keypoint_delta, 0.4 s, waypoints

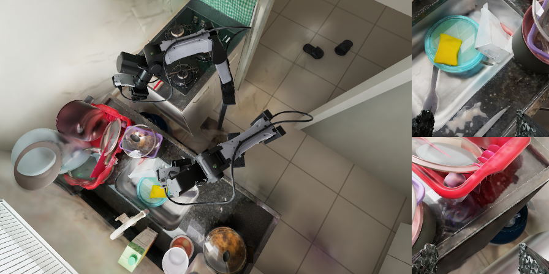R -361 638 346, -66 72 -23, -32 0 95, 60. L -141 614 -19, -63 77 -6, -17 -6 98, 61. Camera 901, -2 98 22, 100 2 0

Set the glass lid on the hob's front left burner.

R507495519496501509503501501 L392536542546494573462490590
